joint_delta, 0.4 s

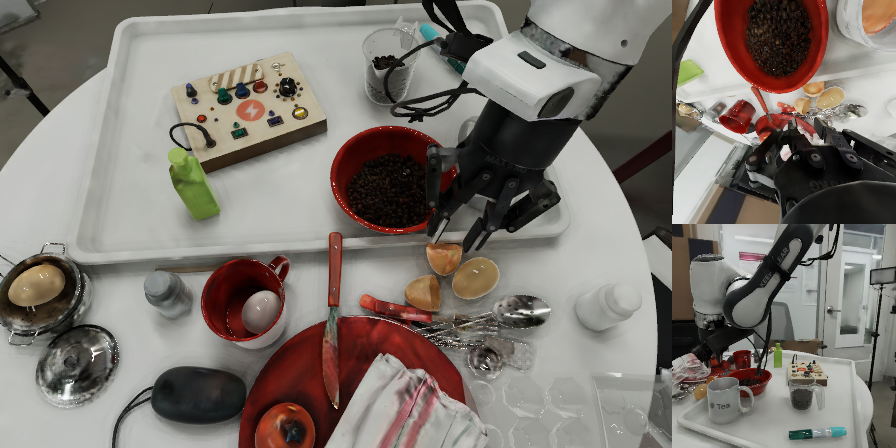R joints 15 62 -8 -75 -32 151 49, 792 91 115, 36 -29 -89, 22 95 -22, 37. Camera 994 -33 546, -45 0 -89, 1 100 0

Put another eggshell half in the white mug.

R490522506533507483486499
